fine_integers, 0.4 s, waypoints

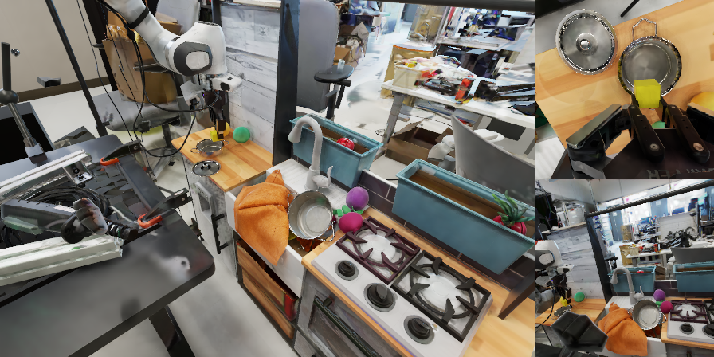R 634 236 184, -2 1 -100, 28 96 0, 30. Camera 238 -545 633, 50 63 -60, 79 -62 1
63406,23592,18396,-4374,-30946,-80,2957

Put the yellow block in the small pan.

62168,25352,17852,764,-31365,-102,8
